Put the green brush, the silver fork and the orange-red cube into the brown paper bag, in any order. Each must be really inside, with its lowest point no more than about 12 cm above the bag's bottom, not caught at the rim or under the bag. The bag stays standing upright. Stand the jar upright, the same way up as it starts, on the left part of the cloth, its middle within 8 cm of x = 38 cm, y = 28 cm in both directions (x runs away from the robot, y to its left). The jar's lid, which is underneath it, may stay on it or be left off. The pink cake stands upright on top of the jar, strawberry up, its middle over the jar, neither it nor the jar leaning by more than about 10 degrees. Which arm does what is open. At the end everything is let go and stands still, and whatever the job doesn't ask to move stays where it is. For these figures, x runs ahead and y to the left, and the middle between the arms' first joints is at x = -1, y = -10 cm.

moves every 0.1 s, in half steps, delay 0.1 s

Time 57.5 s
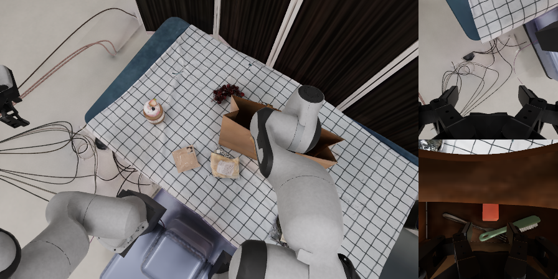C573 R562733317495598483408502538055e534614226 L345694336500600500545500411085e398608231

R500444500
R499408498
R499398498
R499398498
R500400500
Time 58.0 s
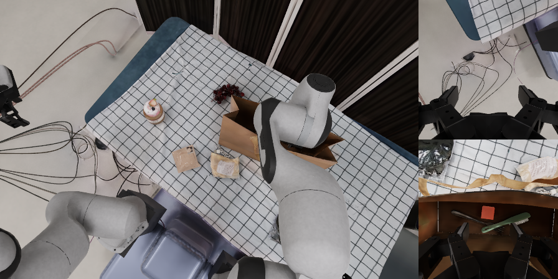C573 R562715317496599483408502538060e532611220 L345694336500600500545500411085e398608231

R499400498
R500400500
R500400500
R500400500
R499422498
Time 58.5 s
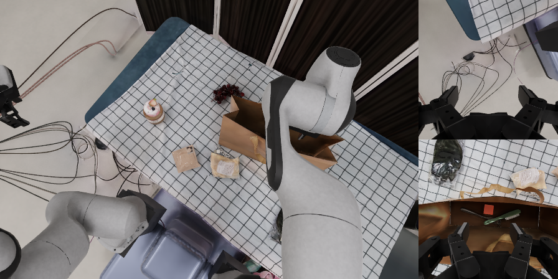C573 R563688317496599483408502538060e530608215 L345694336500600500545500411085e398608231

R499444498
R498480501
R498494501
R498504501
R500502500
